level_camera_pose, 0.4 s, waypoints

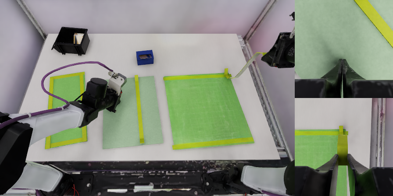R 419 450 391, -6 58 81, 100 1 7, 16. L -126 686 335, 41 67 62, 83 0 -55, 0. Camera 709, 1 89 45, 100 -1 0
R605612348494558581600501507016 L468671334541567562583500445000

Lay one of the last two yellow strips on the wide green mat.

R605623334493560580600500509000 L467675331538573557583500444000
